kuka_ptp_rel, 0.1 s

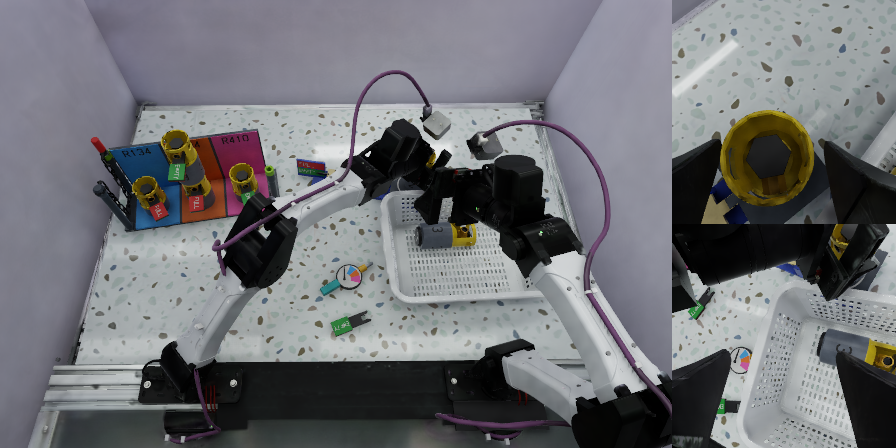R joints 15 58 55 -29 -11 12, 292 -182 242, 75 42 -51, 30 -91 -30, 84. L joints -47 139 119 -5 -2 1, 465 -187 132, 63 -65 -43, -72 -69 -1, 85. Camera -165 19 967, 49 -1 -87, -1 -100 0

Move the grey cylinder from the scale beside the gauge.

R: PTP_REL {A1 0.66, A2 1.29, A3 1.70, A4 -2.08, A5 3.46, A6 0.29}
R: GRIP(85.4)
L: PTP_REL {A1 -0.03, A2 -3.04, A3 -4.16, A4 0.61, A5 0.06, A6 -0.08}
L: GRIP(85.5)
